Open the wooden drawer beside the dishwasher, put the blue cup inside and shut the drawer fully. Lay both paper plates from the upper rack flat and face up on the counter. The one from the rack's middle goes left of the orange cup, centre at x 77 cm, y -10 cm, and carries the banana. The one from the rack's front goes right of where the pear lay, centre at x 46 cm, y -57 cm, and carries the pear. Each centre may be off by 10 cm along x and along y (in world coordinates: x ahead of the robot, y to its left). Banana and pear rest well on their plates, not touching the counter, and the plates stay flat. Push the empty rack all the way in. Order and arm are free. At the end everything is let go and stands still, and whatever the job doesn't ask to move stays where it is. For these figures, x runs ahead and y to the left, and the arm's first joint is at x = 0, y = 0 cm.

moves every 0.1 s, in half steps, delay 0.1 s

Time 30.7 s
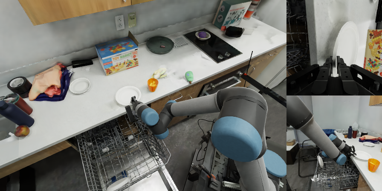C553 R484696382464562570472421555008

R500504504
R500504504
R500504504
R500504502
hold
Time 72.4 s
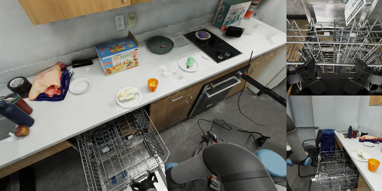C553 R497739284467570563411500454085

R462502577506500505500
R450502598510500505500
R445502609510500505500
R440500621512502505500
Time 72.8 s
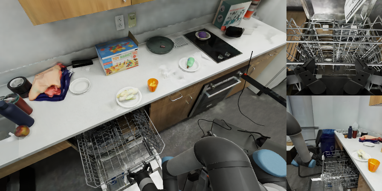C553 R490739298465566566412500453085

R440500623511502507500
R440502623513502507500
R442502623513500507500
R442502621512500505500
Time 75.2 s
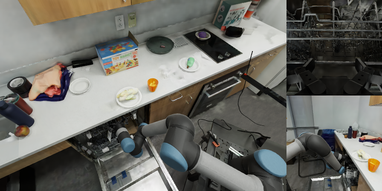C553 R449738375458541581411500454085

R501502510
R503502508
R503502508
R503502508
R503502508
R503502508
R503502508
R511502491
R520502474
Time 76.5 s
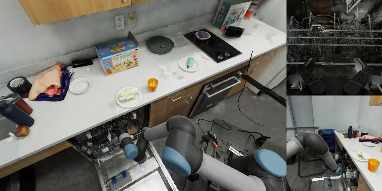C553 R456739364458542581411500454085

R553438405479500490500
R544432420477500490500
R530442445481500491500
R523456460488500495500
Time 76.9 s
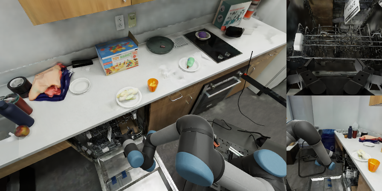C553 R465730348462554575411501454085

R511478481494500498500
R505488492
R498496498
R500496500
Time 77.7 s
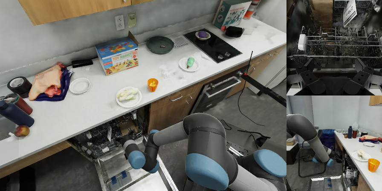C553 R467726344462557573411500454085

hold
hold
hold
hold
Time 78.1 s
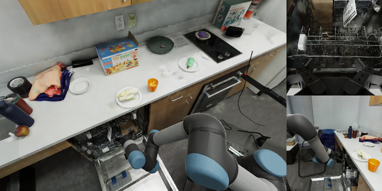C553 R467726344462557573411500454085

hold
hold
hold
hold
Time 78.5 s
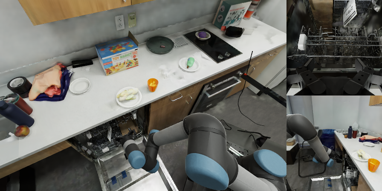C553 R467726344462557573411500454085

done
